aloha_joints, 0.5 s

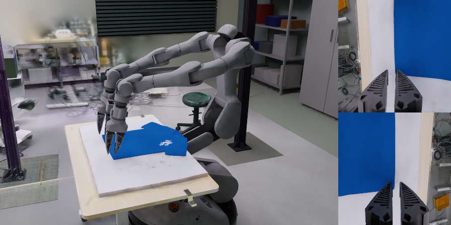R joints -11 -12 -80 -42 -12 -28 67, 703 -128 56, 23 0 -97, 97 2 23, 26. L joints 9 17 86 -48 4 31 -65, 704 147 60, 24 0 -97, -97 0 -24, 28. Camera 961 1686 828, -32 -88 -34, -94 34 0
[0.155, 0.297, 1.503, -0.835, 0.075, 0.543, -1.139, 0.23, -0.198, -0.210, -1.396, -0.738, -0.202, -0.497, 1.178, 0.22]

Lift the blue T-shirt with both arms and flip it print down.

[0.159, 0.288, 1.505, -0.816, 0.069, 0.533, -1.132, 0.25, -0.202, -0.201, -1.396, -0.712, -0.201, -0.487, 1.167, 0.23]
